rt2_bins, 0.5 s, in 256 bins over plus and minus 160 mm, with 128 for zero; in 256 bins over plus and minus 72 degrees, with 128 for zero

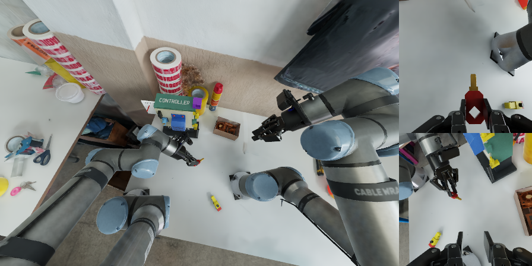R 203 -281 327, -3 55 -84, 76 -53 -37, 33. L 166 -36 101, -34 -61 -71, -75 -28 60, 27. Camera 69 6 762, 37 -13 -92, -15 -99 7

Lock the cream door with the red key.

0 128 128 128 128 128 128 158 127 128 128 128 129 129 255
